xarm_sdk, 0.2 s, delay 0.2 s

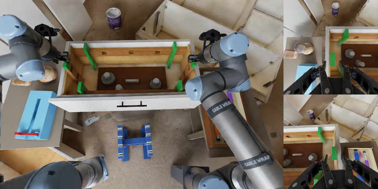R 609 -279 834, 42 3 -91, 7 -100 0, 52. L 563 416 836, 26 2 -97, 8 -100 0, 51. Camera 148 6 1476, 37 -1 -93, 4 -100 2
right.set_servo_cartesian([609.4, -279.3, 833.8, -179.8, -25.0, 4.1])
right.set_gripper_position(508)
left.set_servo_cartesian([563.4, 416.0, 836.0, -179.9, -14.9, 4.4])
left.set_gripper_position(499)

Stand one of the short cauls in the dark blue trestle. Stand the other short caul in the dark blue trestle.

right.set_servo_cartesian([617.6, -280.3, 815.0, -179.8, -25.1, 4.1])
right.set_gripper_position(447)
left.set_servo_cartesian([569.5, 416.3, 816.1, -179.9, -14.9, 3.9])
left.set_gripper_position(444)
